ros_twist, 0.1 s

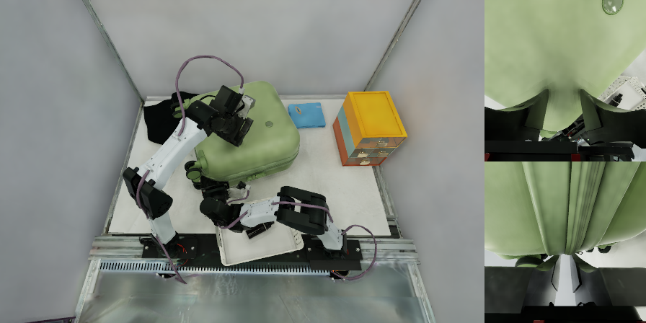R 233 174 124, 96 23 -18, -16 -11 -98, 15. L 337 58 256, 47 -30 -83, -58 -82 -3, 58. Camera -161 2 956, 49 3 -87, 1 -100 -3

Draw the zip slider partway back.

right_twist: {linear: {x: 0.012, y: -0.018, z: 0.005}, angular: {x: 0.02, y: -0.04, z: -0.12}}
right_gripper: {position: 0.029}
left_twist: {linear: {x: 0.017, y: 0.003, z: 0.177}, angular: {x: -0.19, y: -0.28, z: 0.03}}
left_gripper: {position: 0.058}
